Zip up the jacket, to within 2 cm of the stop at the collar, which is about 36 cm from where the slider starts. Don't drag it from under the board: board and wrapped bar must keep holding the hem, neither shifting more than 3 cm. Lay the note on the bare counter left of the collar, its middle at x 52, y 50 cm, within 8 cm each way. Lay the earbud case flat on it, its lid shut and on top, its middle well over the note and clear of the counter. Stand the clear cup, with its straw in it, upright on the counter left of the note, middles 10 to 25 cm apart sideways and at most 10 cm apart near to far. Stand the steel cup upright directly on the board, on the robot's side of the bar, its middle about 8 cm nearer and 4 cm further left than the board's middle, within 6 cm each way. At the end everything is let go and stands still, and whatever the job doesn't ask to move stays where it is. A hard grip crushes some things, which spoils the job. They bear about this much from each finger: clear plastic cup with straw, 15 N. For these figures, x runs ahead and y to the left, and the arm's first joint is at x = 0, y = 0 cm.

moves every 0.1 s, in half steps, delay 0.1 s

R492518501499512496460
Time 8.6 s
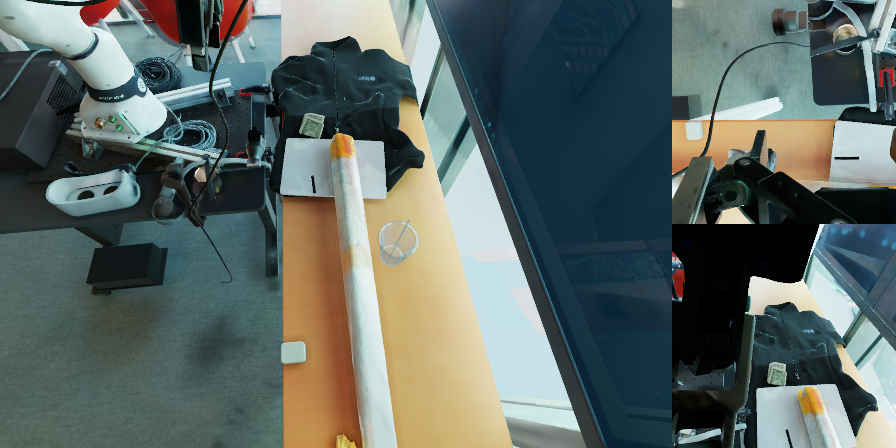C563 R447585367478595477496523597088e348500419

R484538503499524494460
R474562504500538488460
R466578506501548484460
R463586506501552482460
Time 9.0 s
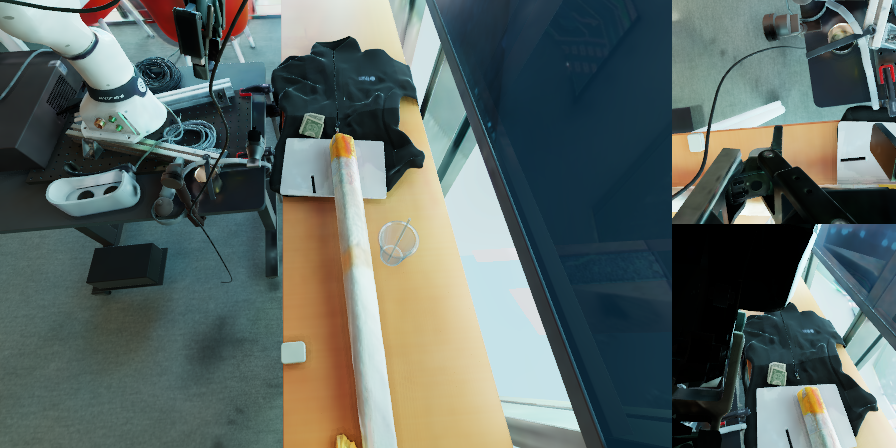C563 R445590367478595479508523597061e348500419

R459584509501556480462
R460580513499556480472
R460576513498556478482
R460574515498556478491
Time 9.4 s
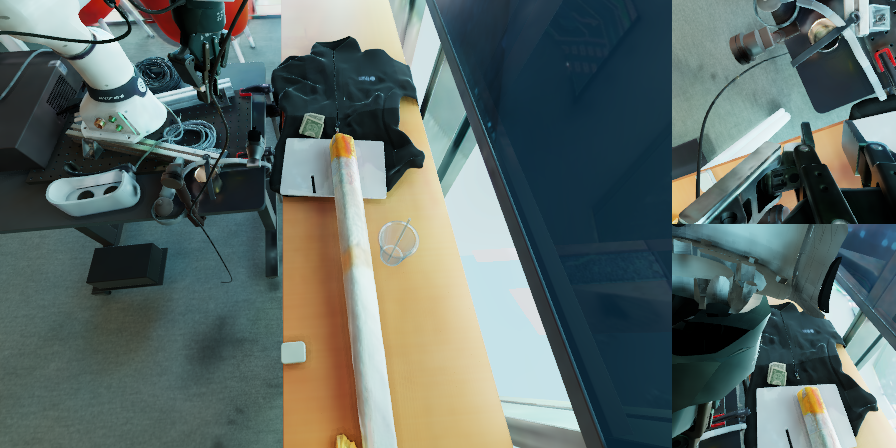C563 R440603367479597484535522591023e347500420

R460574515500556478500
R460572515500556478500
R460572513500558478500
R460572513498558478500
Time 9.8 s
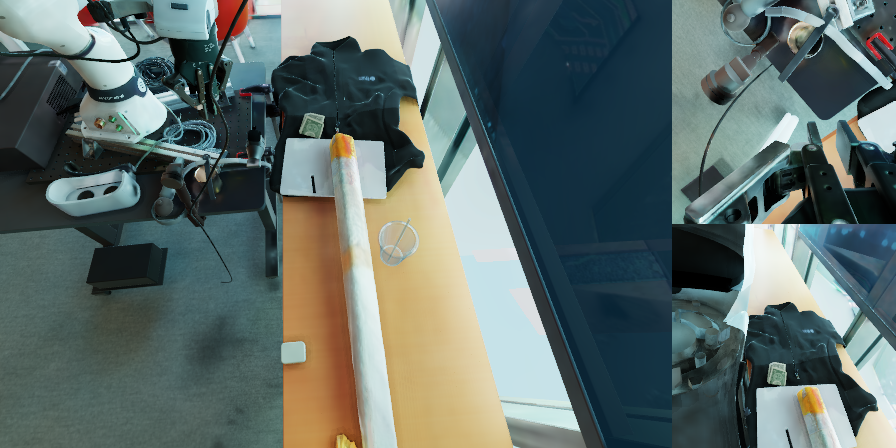C563 R435614368483598489560519578018e346500422

R460572513498558478500
R460572513498558478500
R460572513498556478500
R460574513498556478500
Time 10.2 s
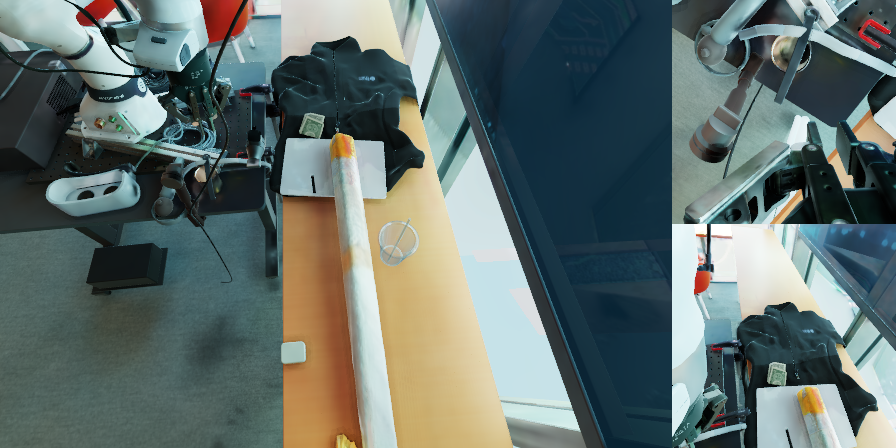C563 R430626369489599492581514558018e345501423

R462578513499556480500
R464582512501554480500
R465586510501550482500
R475564506500536488500
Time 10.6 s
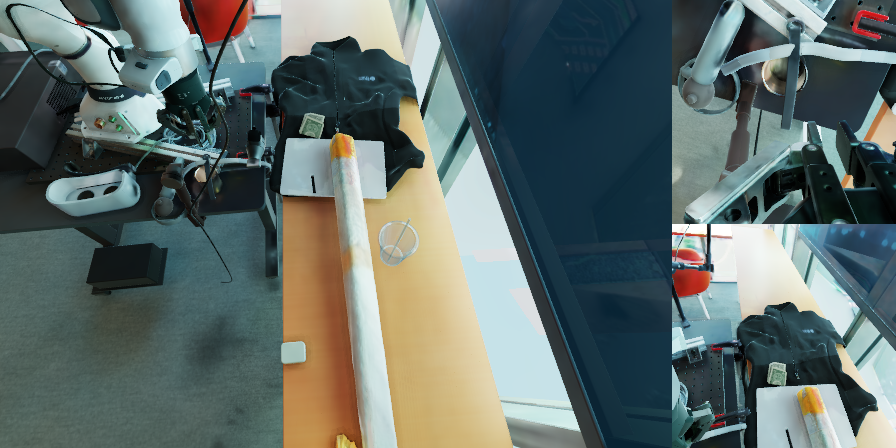C563 R425637370496600493594506534018e347500424

R481562505501528492500
R486556502499522494500
R490556500499518494500
R489548498500514498500
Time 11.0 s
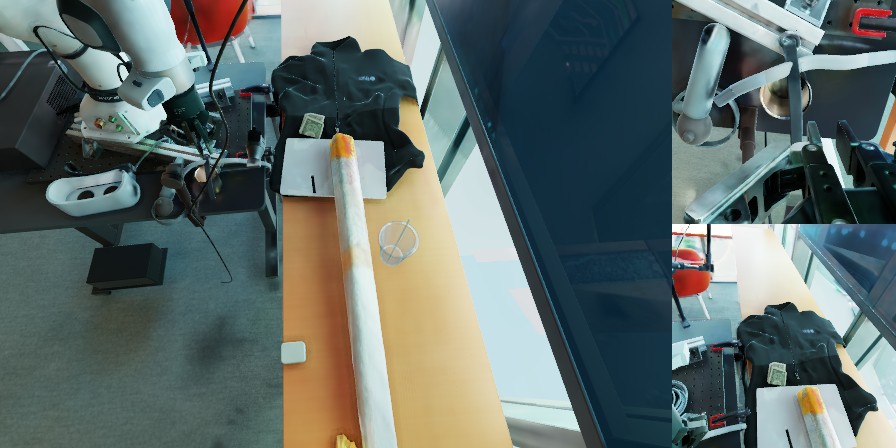C563 R423646372501600494598501521018e352499422

R491542497500510498500
R493536497498506500500
R495530497
R496528499
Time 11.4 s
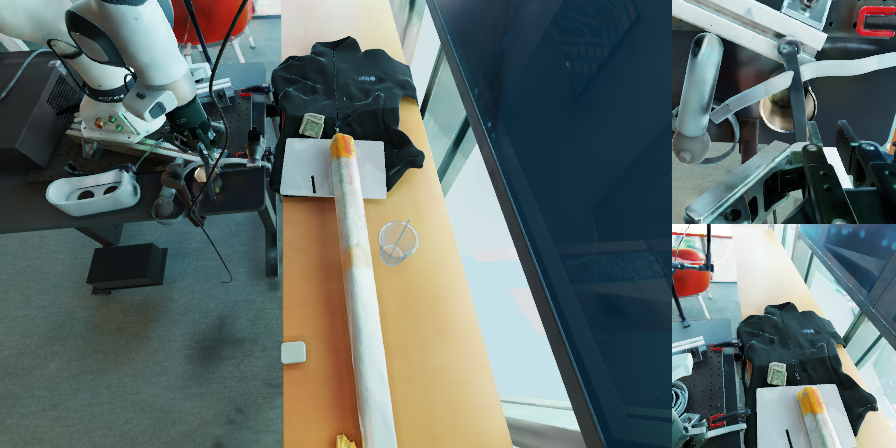C563 R422652372501600494599500516018e359499418

R496524499
R495524497498504498500
R495522497
R495518497
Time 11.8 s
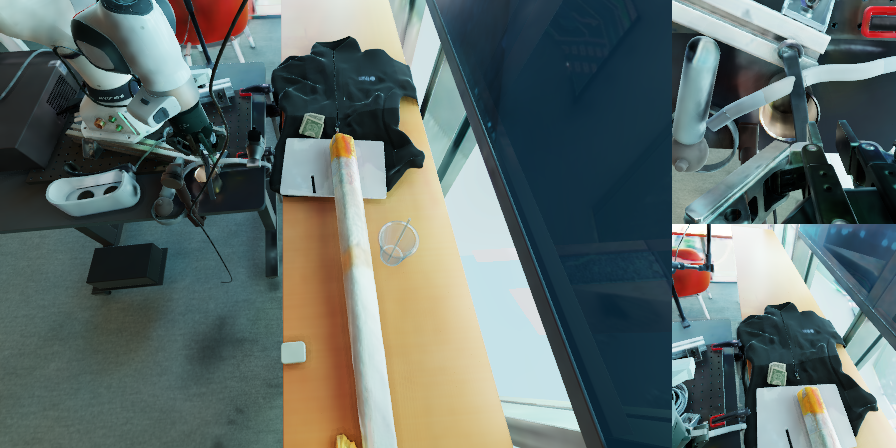C563 R422655372501600494599500516018e364499415

R496512499
R498508500
hold
hold
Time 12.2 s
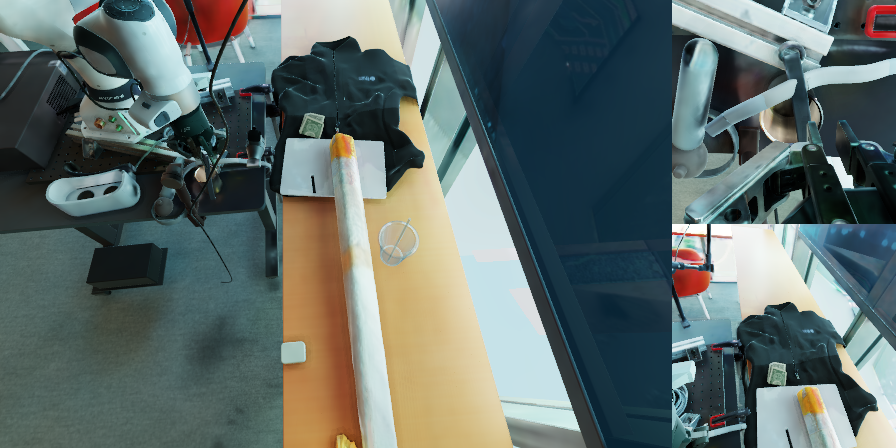C563 R421657372501600494599500515018e367499414

hold
hold
hold
hold
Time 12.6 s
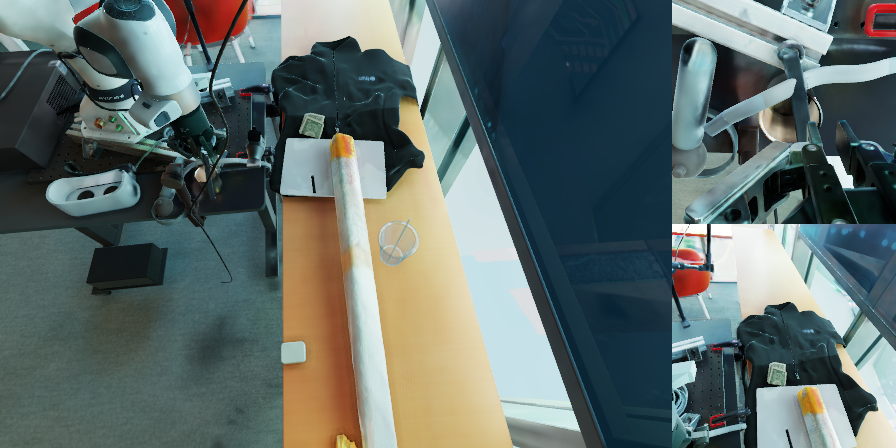C563 R422657371501600493599500515018e367499414

hold
hold
hold
R498516502
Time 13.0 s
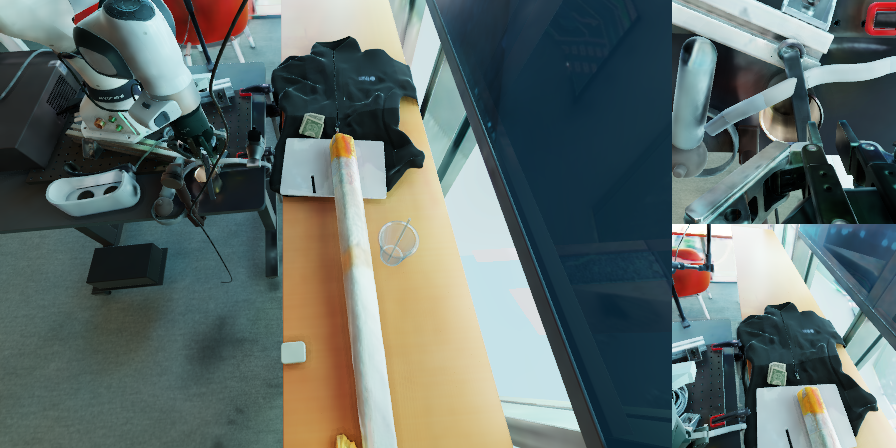C563 R421657371501600493599500514018e368499413

R498530502
R498536502
R498540502
R500536500
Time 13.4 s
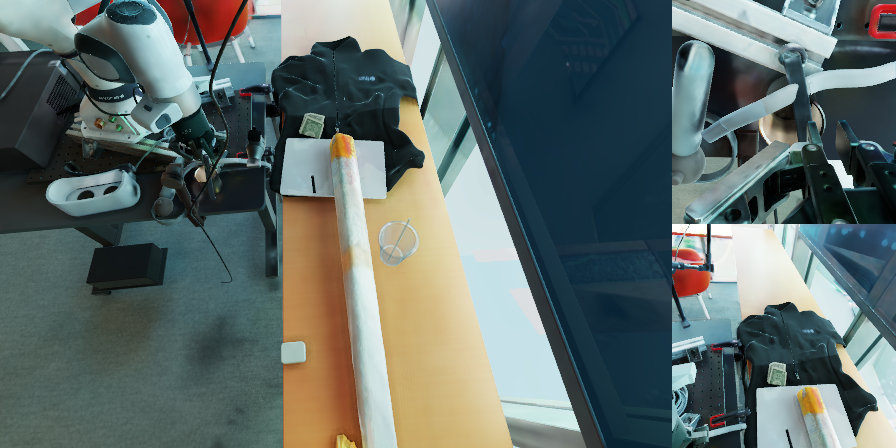C563 R421660372502600493599499515018e371500411

R503532495
R507524491
R510522488
R510520486
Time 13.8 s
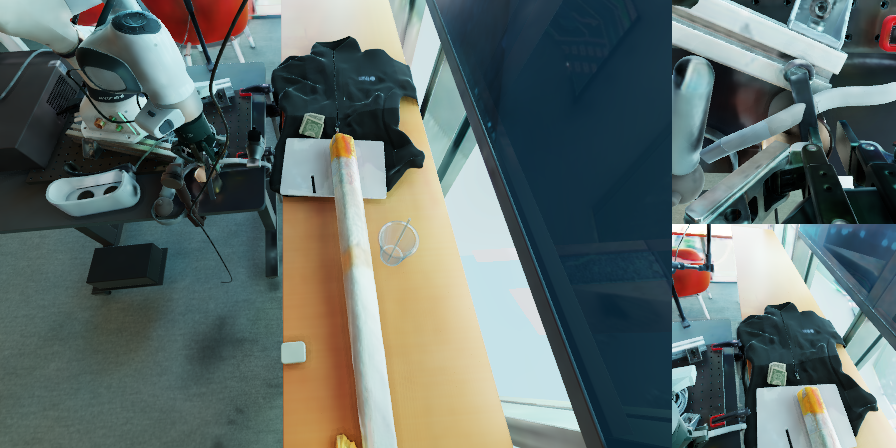C563 R420664374502600493599499515018e376501406

R510522486
R506522485
R505518483
R505512483
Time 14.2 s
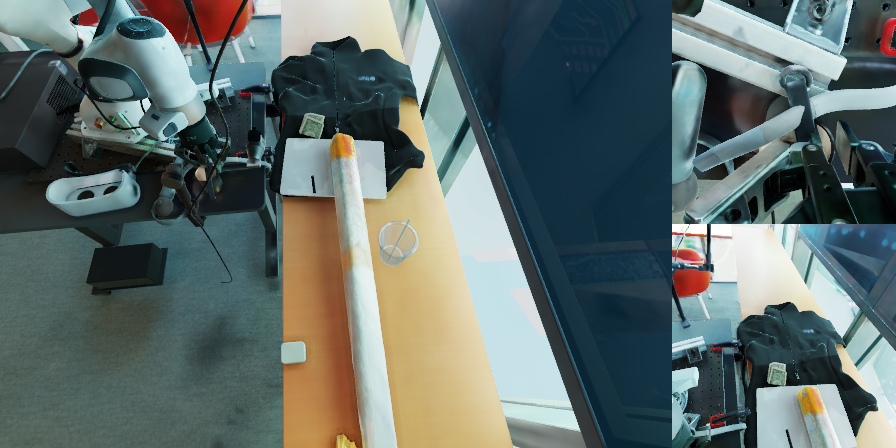C563 R421667374502600494599499515018e379503402

R508508485
R508504485
R506502485
R506500487
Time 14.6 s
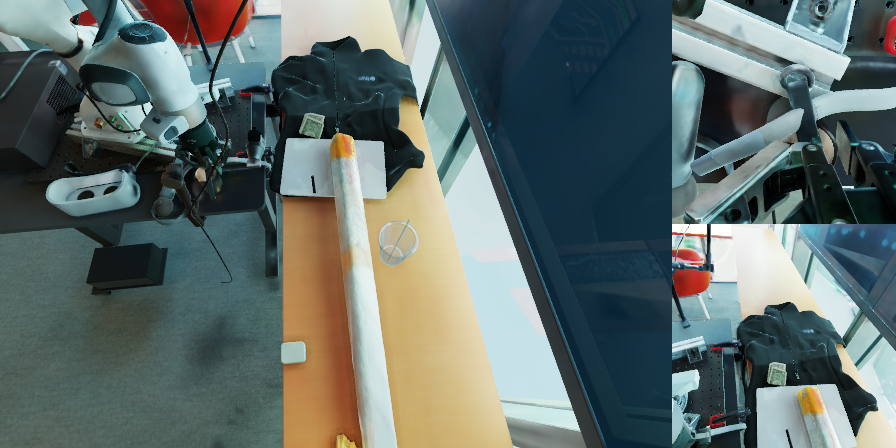C563 R421668373502600494599499514018e381503400

R506500489
R505500493
R501502496
hold
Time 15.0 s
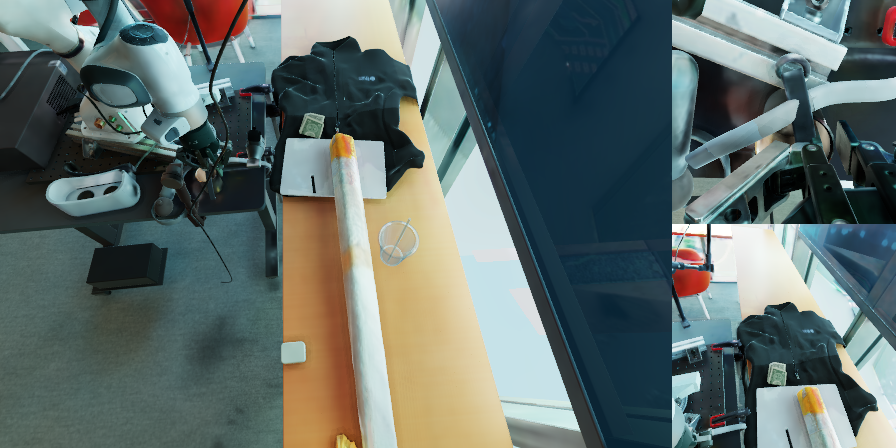C563 R422668372502600493599499515018e381504400

hold
hold
hold
hold
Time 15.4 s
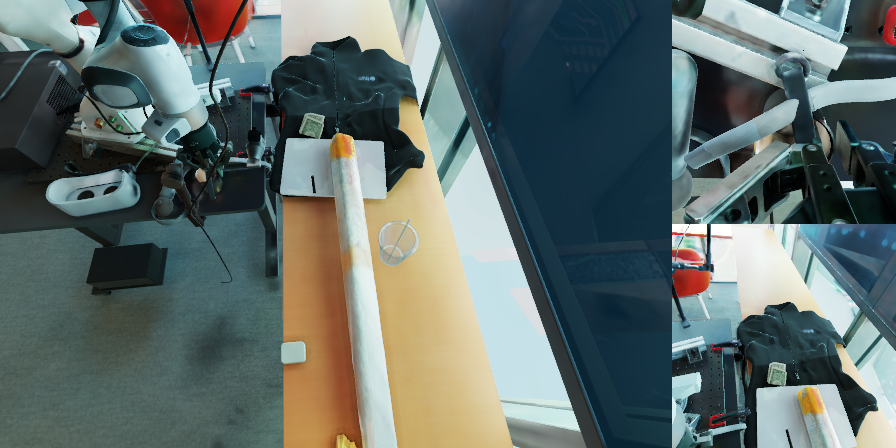C563 R421668372502600493599499515018e382504400

R498498498500500502482
R498498498500500502482
R498498498500500502486
R498498500500498502493
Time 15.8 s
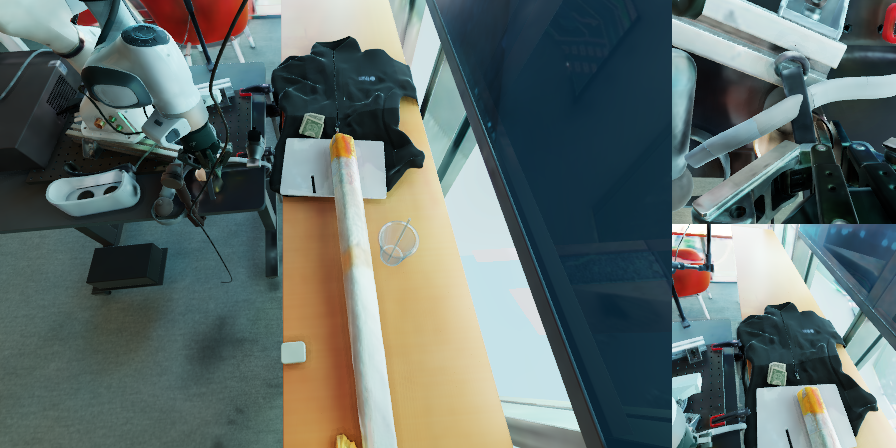C563 R422668372502600493599499514008e382504400

R498498502500498502493
R498498502500498500493
hold
hold
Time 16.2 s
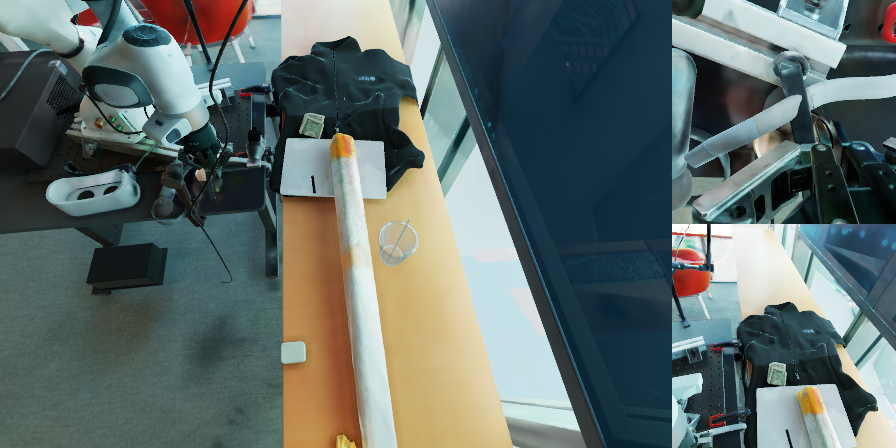C563 R422668372501600493599500514008e382504400

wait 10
R512492498
R526486496
R545484492
R559484490
R569482486
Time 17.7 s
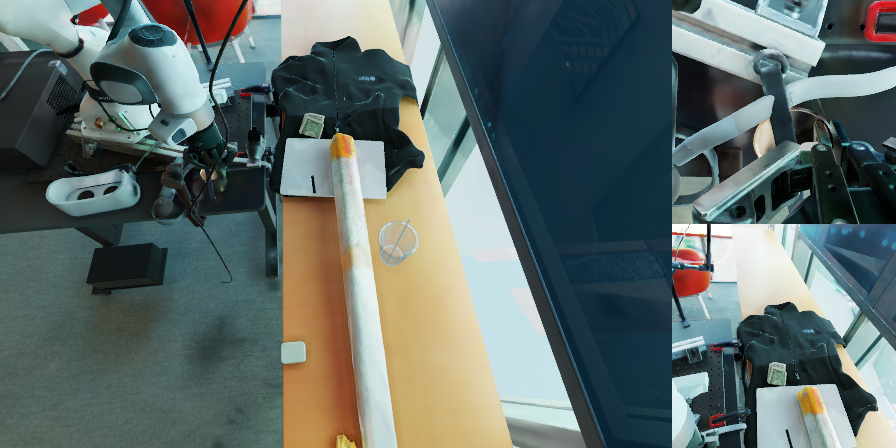C563 R426668372501600494599499514008e383504401

R575482485
R579482489
R584480492
R587480498
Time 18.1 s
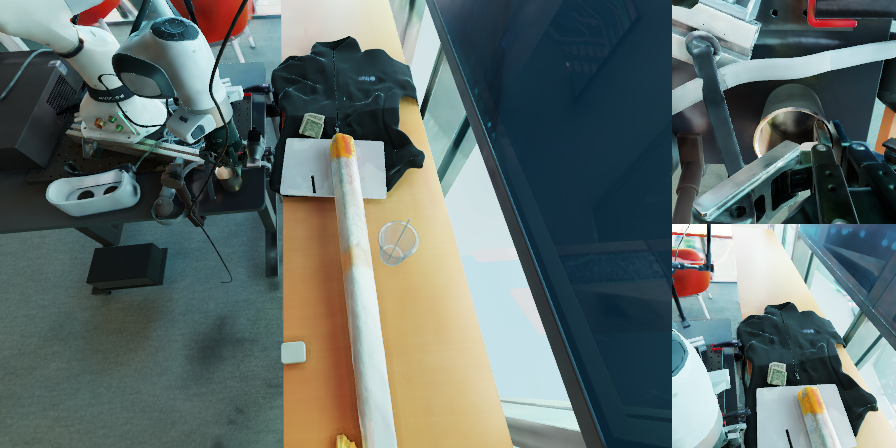C563 R437665371502600493599499514008e385504403

R589482501
R590482507
R593484511
R592488519502496502493
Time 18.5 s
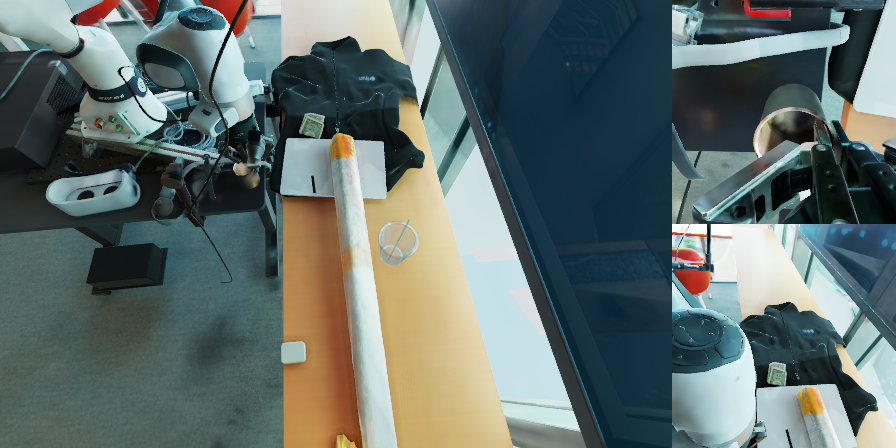C563 R450661371502600492599499515008e387504404

R592490527
R588496540502494502493
R583500549502494502493
R577504558502494502493
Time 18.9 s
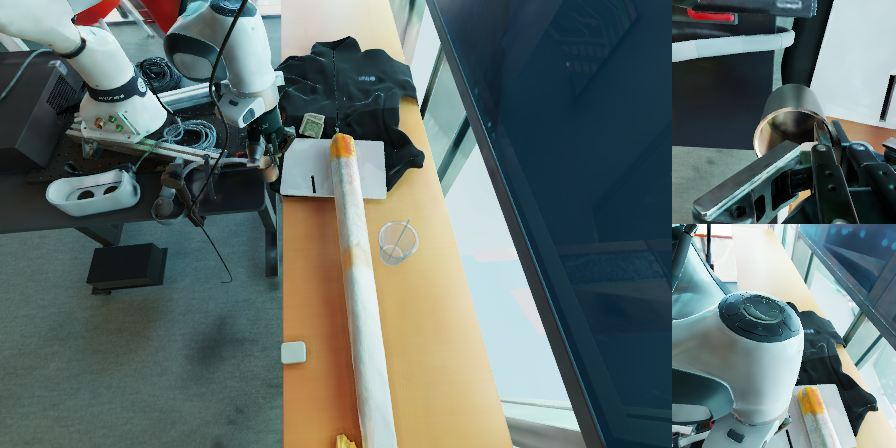C563 R462659375502600492598499519008e391506405

R572508565502494502493
R566512568502492502493
R561512571500492502493
R559514571500490502493
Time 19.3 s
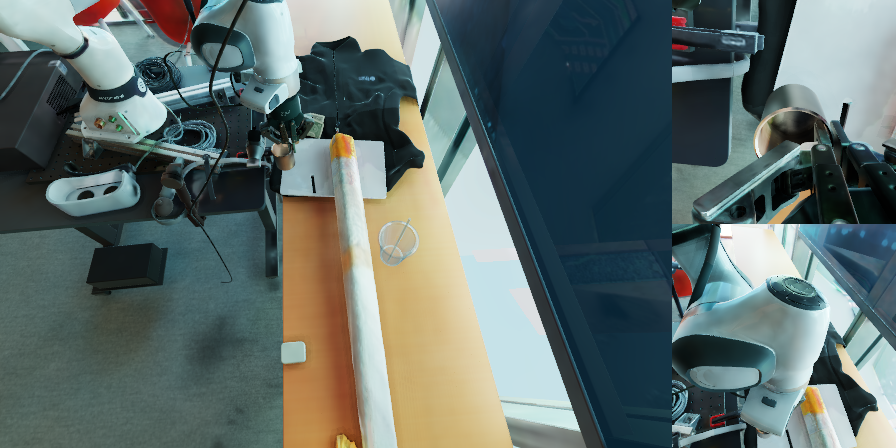C563 R472659385503600493597499524008e395507406

R556516568500490502493
R542514546500494502493
R536522534498494502493
R531530525
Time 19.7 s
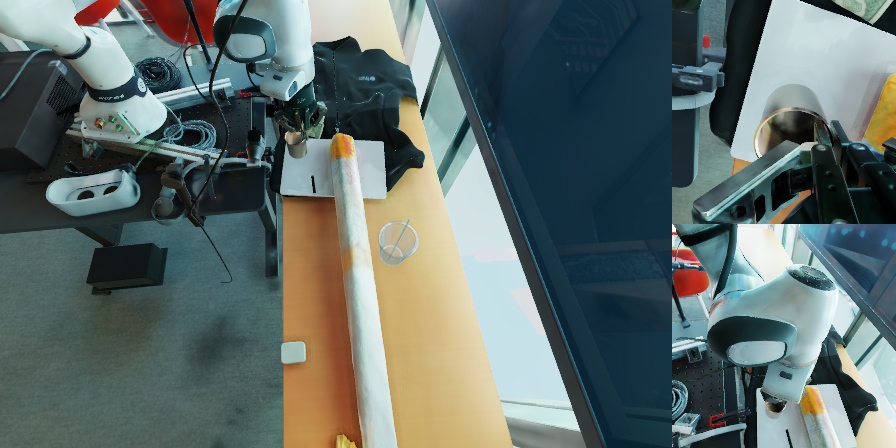C563 R479660395503600494596499530008e400509407

R524530520
R518536513498498502493
R515536506
R514536500
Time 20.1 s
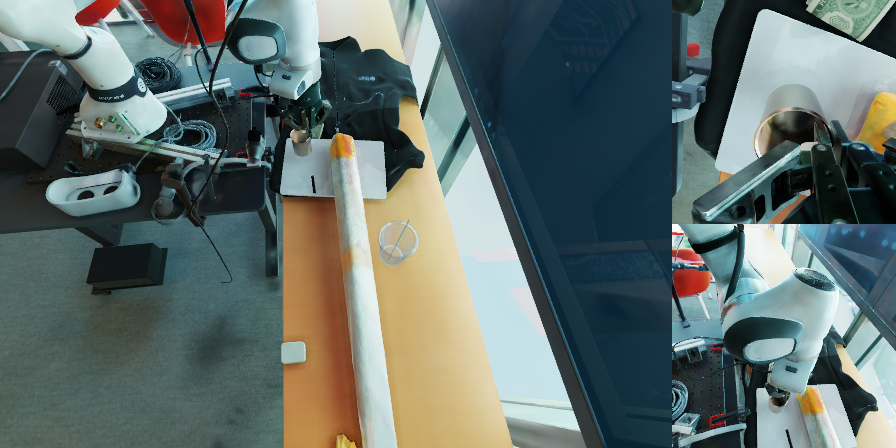C563 R482663400502600494595500532008e404512407

R514530498
R513526496
R512524496
R512526496
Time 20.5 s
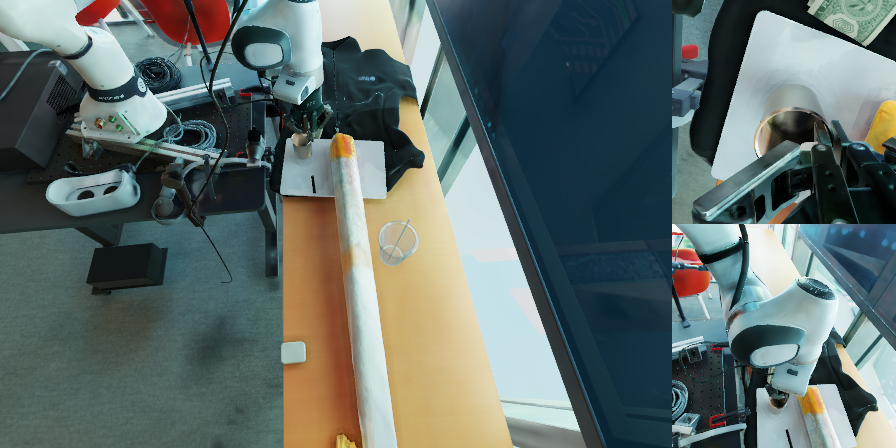C563 R482667400500600494595502532008e407514406

R512526496
R512524498
R512518498
R512512498
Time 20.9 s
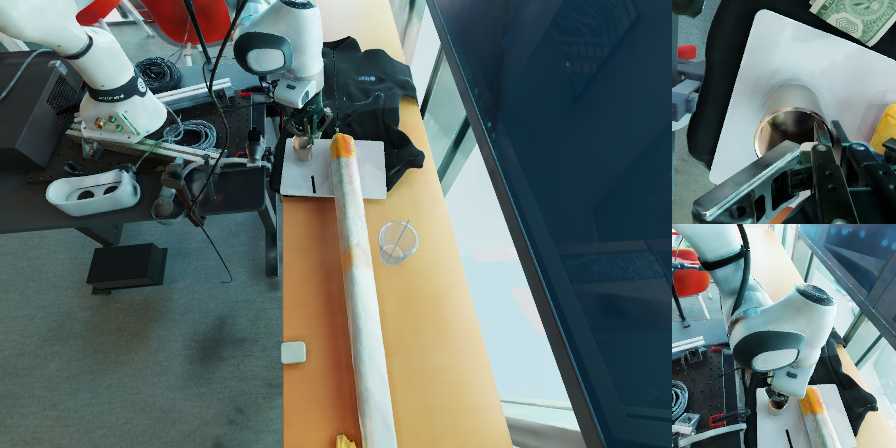C563 R482670400500600494595502532008e409515405

R512508498
R512506498499502494493
R510506498
R506506499
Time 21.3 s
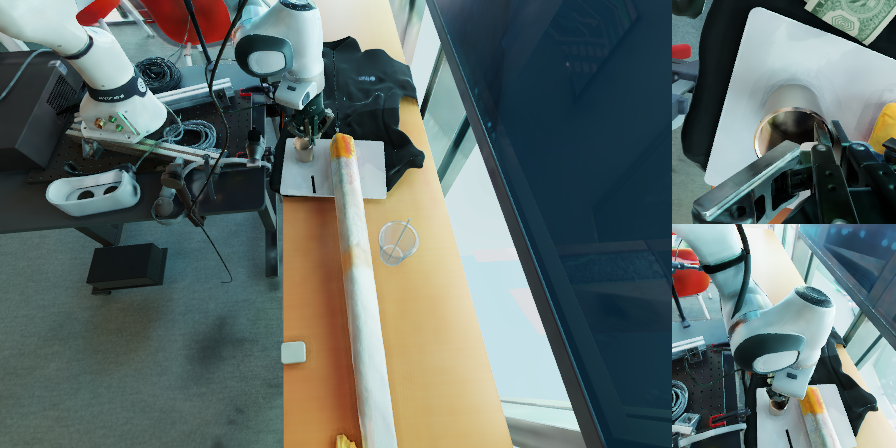C563 R483670400501600494595501532008e409516405

R502504500
hold
hold
hold
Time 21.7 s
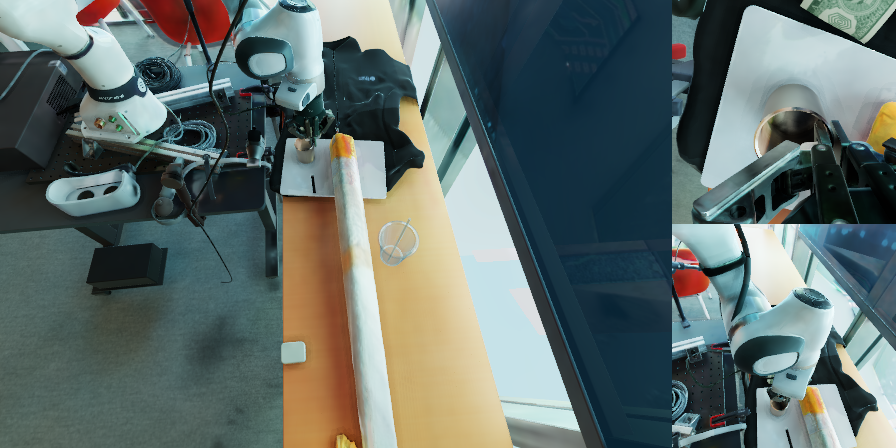C563 R484671399502600494595500531008e410516405

R500500500500500500539
R498500500500500500539
R498500500500500500536
R498500500500500500527
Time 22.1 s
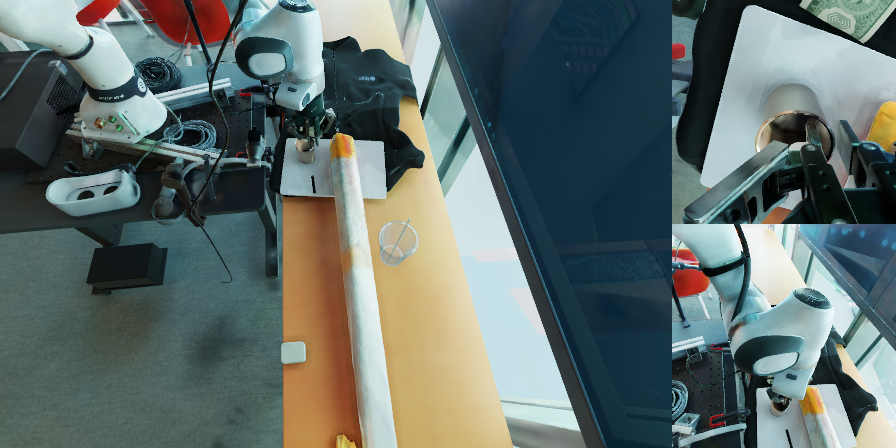C563 R484671399502600494595500531024e410516405

R498500500500500500518
R498500500500500500509
hold
hold
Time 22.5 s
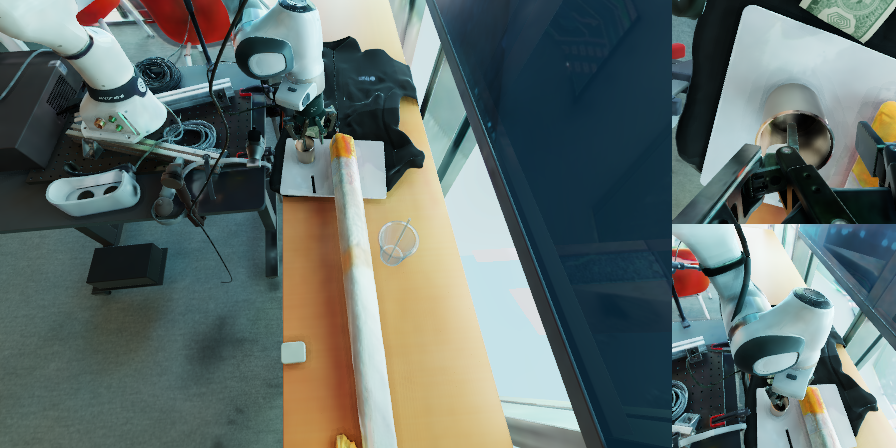C563 R484671399502600494595500531047e410516406

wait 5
R498480500
R498462500
R498442511502506502500
R496424523505514505500
R489434544508526511500
R484450562510534512500
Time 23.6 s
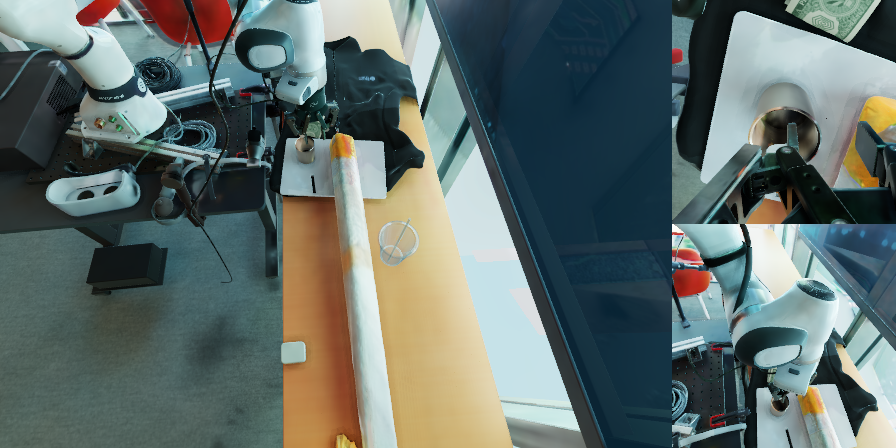C563 R485666401503600494596499527047e408514407

R484470572513542514500
R485484578513546516500
R487490581515550518500
R492492585515550518500
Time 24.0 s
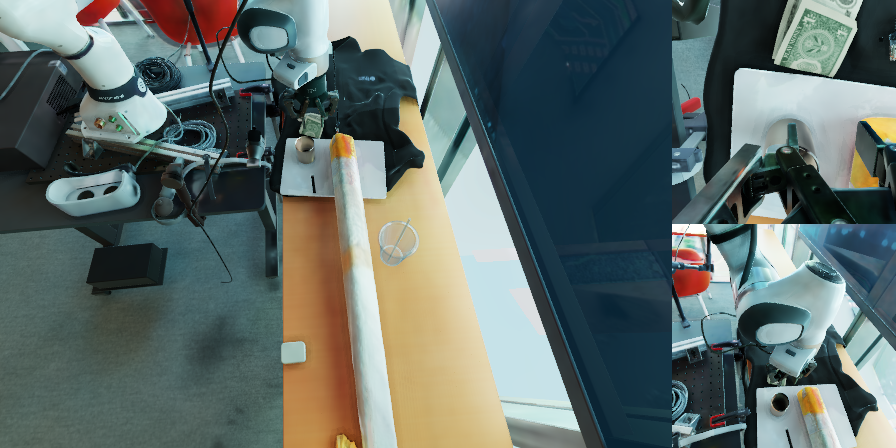C563 R484663411498600500600502507047e406512410

R495502580515546516500
R497512569513538514500
R498518559513532514500
R497516545510524512500
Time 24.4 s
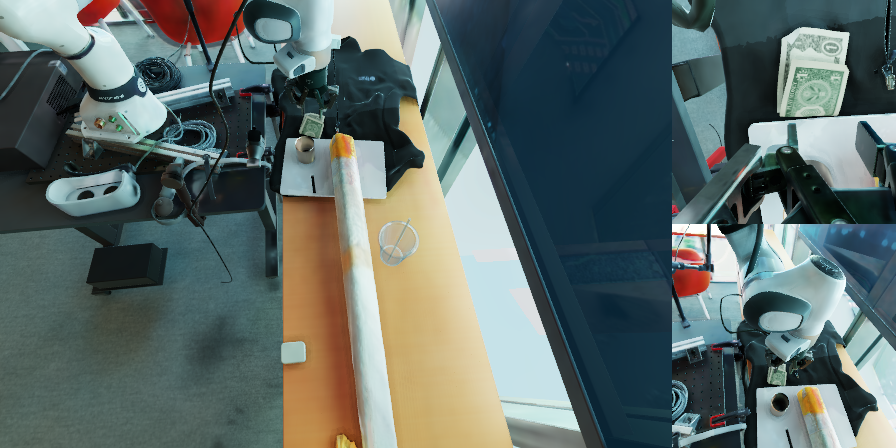C563 R483664421493600506599507486047e407513412

R500518535510516511500
R500516526508510509500
R500516522507506507500
R502516522507506505500
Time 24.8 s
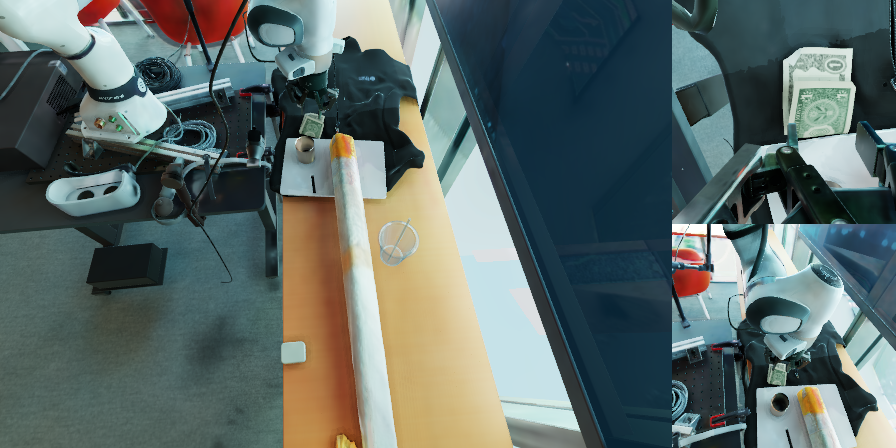C563 R482667424491599508597511479047e410515412

R502516522507506505500
R504516522507506503500
R505514519507504503500
R509510517504504501500
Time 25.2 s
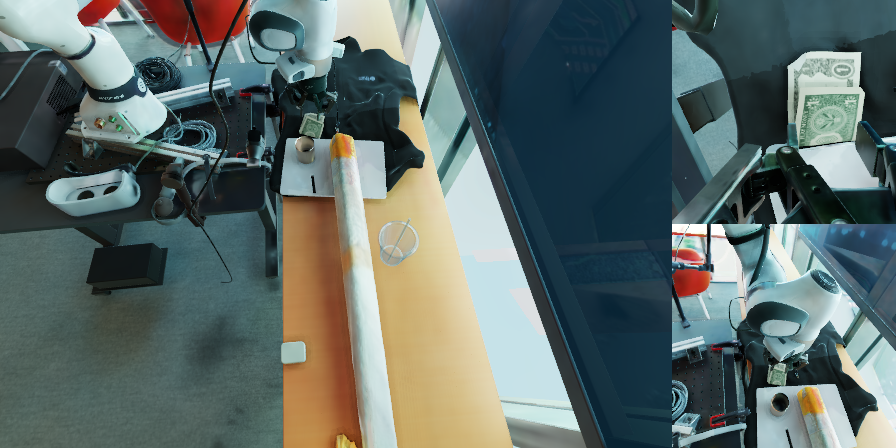C563 R481670425489599509597513477047e411516411

R509504515504504501500
R511500514
R510498512
R510498511
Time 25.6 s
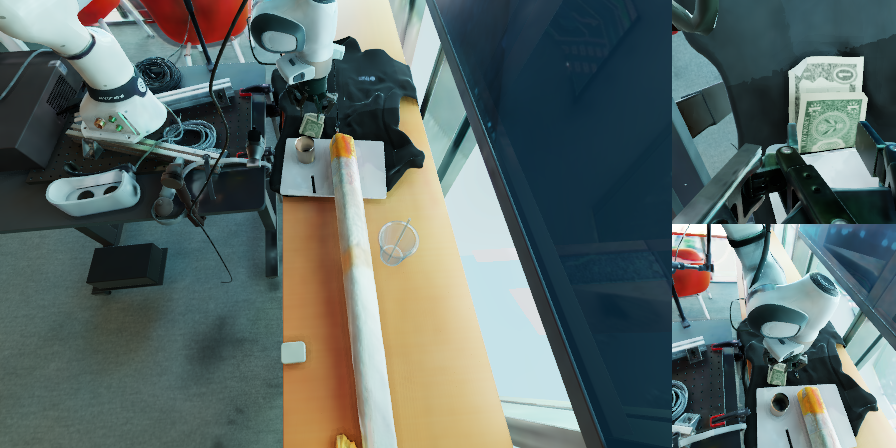C563 R481671426489599510596513477047e412517411

R508498509
R506498509
R503500506
R501500504
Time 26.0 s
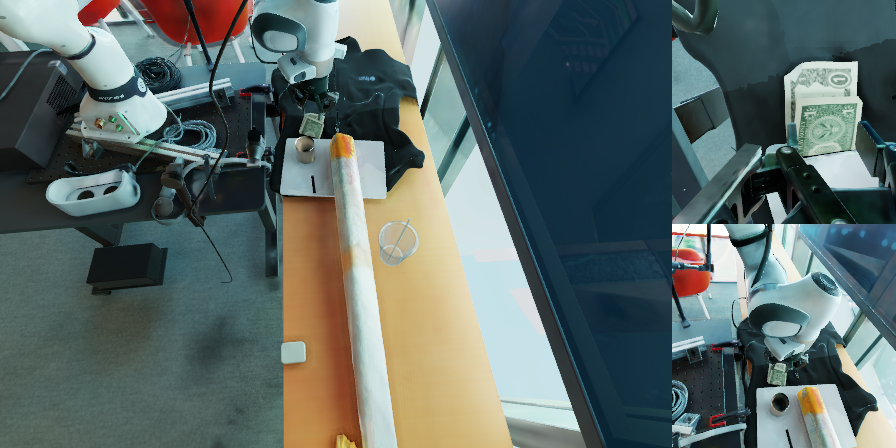C563 R482671427490599511596513475047e413517411

hold
hold
hold
R496498499
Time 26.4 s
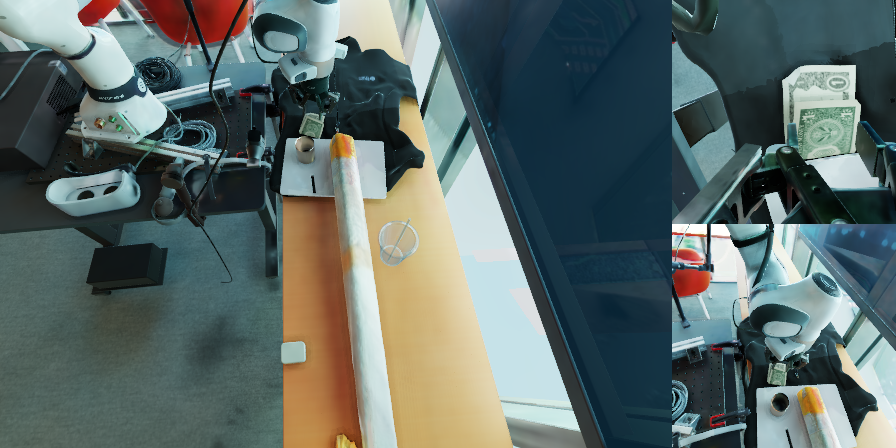C563 R482671427490599511596513475047e413517411

R496498499
hold
hold
hold
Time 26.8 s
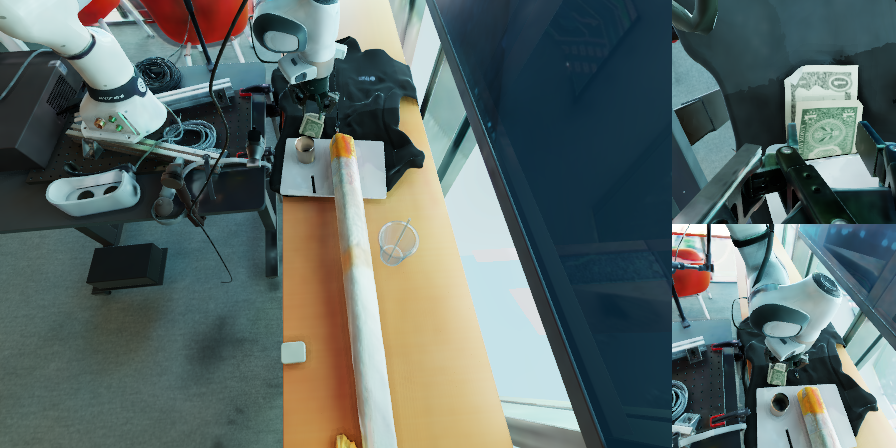C563 R482671427489599511596514476047e413517411

hold
R500512500498500502534
R500528502496500503534
R501542504496500503531
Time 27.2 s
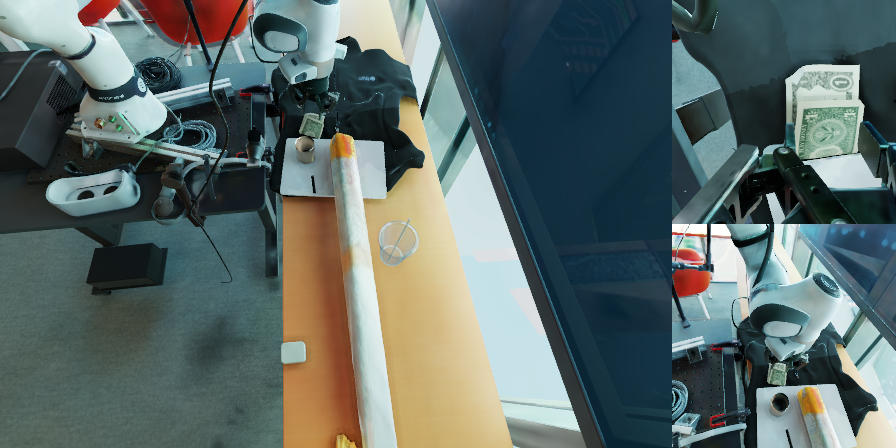C563 R482671427488599511596514476054e413518411

R501550504496500503522
R502546502496500503512
R506542499
R508536497493502497500
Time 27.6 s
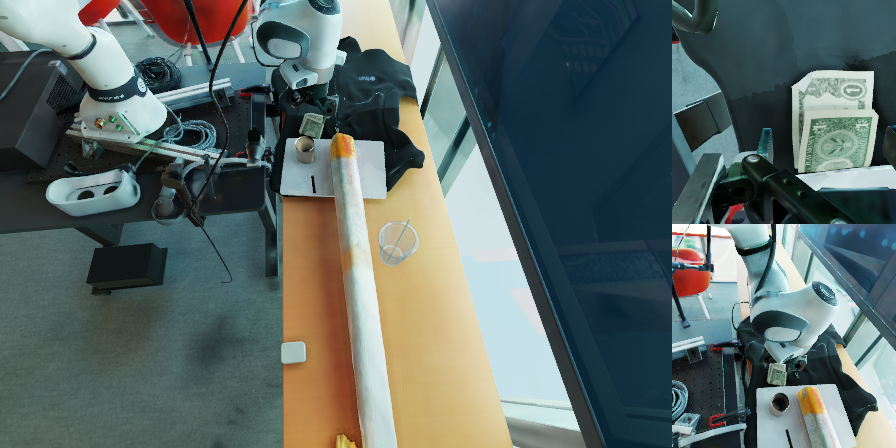C563 R480676428485598512596517477080e416520411

R510532496493502497500
R510530496493502495500
R510530498495502495500
R508530499495502495500
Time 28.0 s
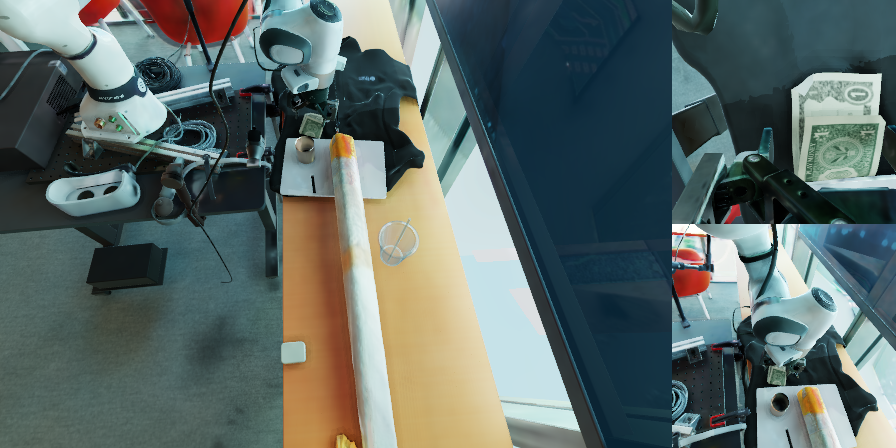C563 R480679429484598512596518477080e419523411

R508526497495502495500
R510520496495502495500
R512514496495502495500
R512510496495502495500
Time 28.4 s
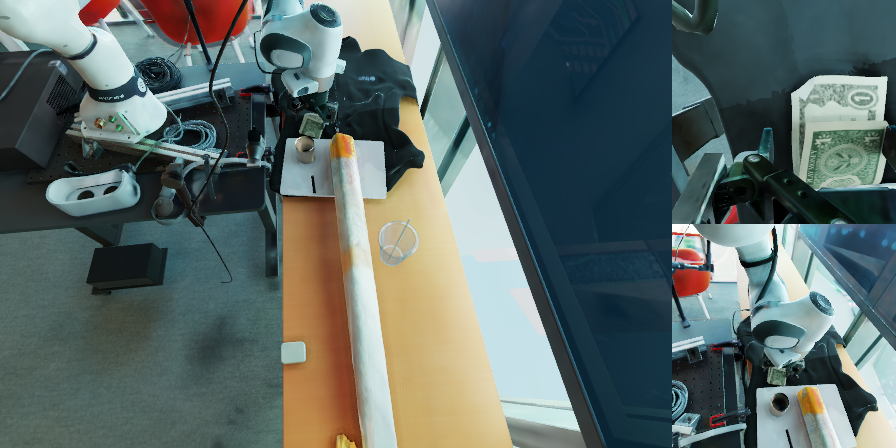C563 R480682429484598512595518477080e420524411

R512508496495502495500
R510510496495502495500
R506510497495502495500
R502508500
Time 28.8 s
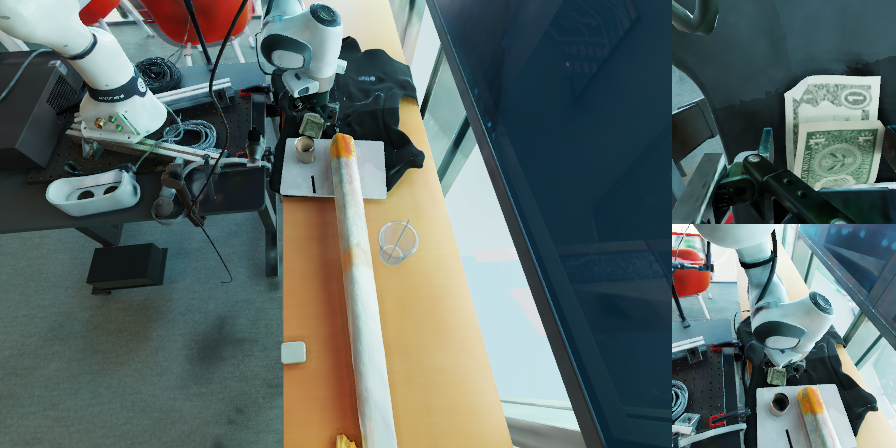C563 R481682428485598511596517476080e421524411

R500504500
hold
R498498498
R497496496
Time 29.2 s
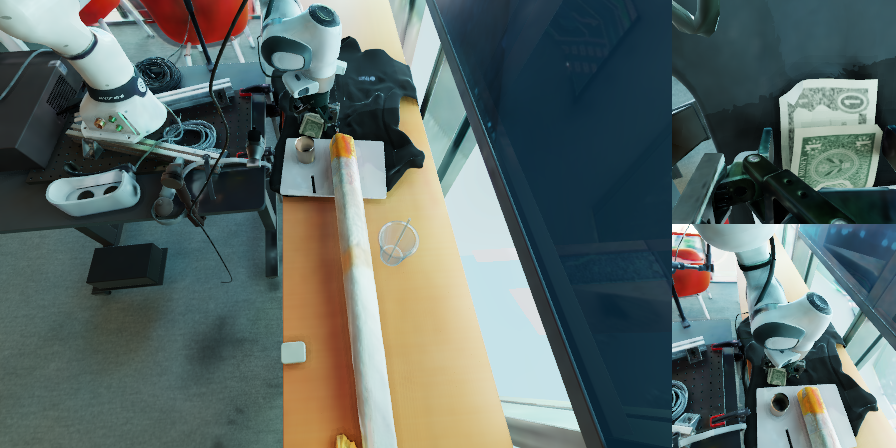C563 R481683429487599510596515475080e421525412

R496496499
R496496499
R496496499
R496496499
R496496499
R496496499
R498496500
R498496500
R500496500
R500496500
R500496500
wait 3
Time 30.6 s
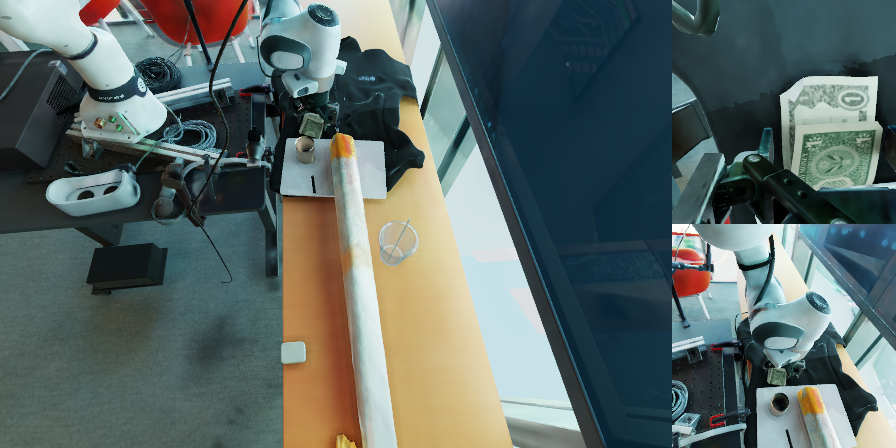C563 R481683428487599509596515475080e421525412

hold
hold
R500500500500498500460
R500500500500498500460
R500500500500498500460
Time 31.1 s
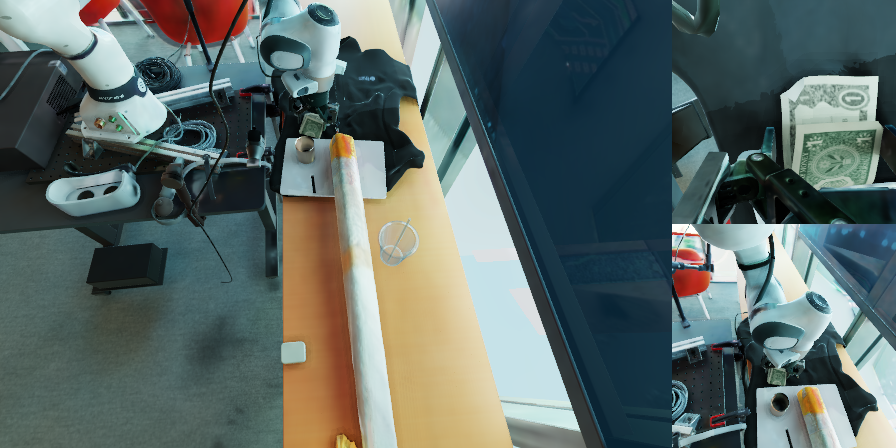C563 R481683428487599509596515475072e421525412

R500500500500498500460
R498504500500500502460
R498504500500500502460
R500504500500500502460
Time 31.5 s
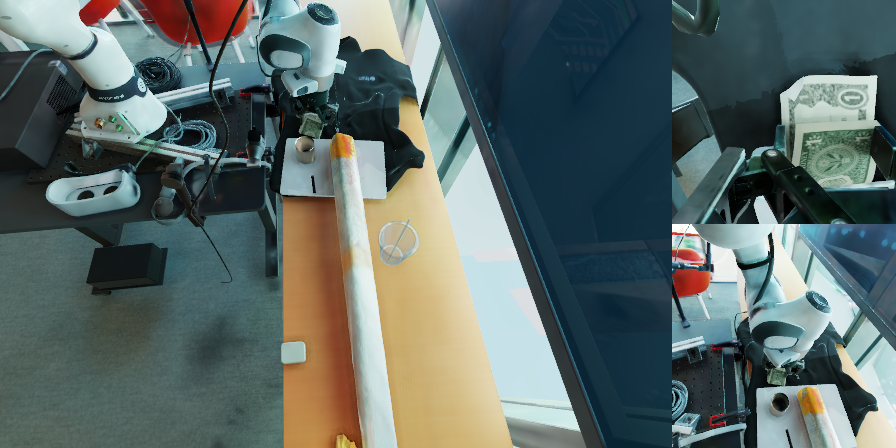C563 R481682428487599509596515475062e421524412

hold
hold
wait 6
R502504502
R502504502
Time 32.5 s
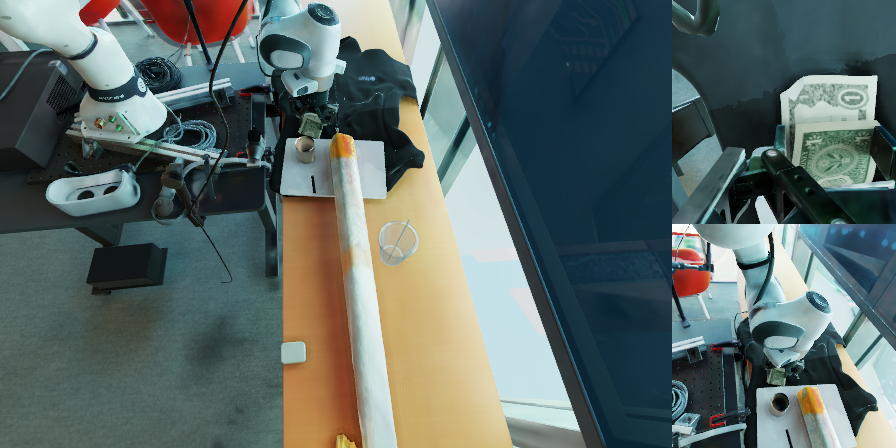C563 R481682428486599509596515475062e421524412

R502504502
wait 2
R502482502
R502460502
R503434508502496498490
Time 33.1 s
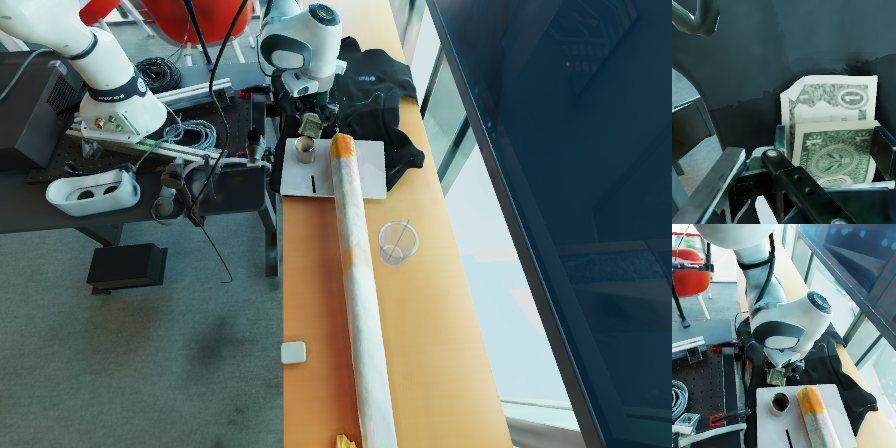C563 R481683428486599509596516475062e420524412

R505408515502494498490
R507402539501484496490
R508406558501476496490
R509430576503466495490
